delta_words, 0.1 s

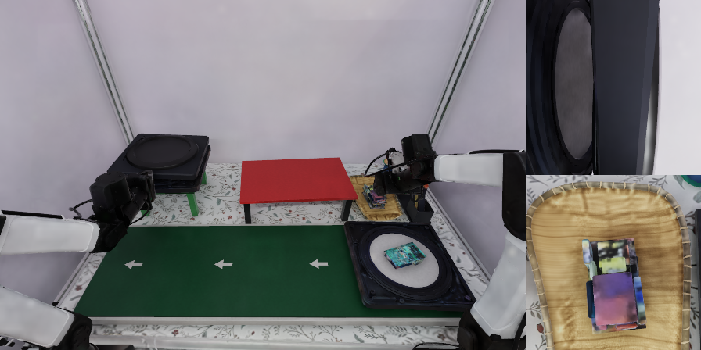R 383 552 649, -2 78 63, 100 0 3, 78. L -338 460 607, 0 12 99, 7 -99 12, 21. Camera 667, -1 60 80, 100 2 0

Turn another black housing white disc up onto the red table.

R right 0 close 1 L left 2 up 38 tipaway 9 tipright 4 close 21
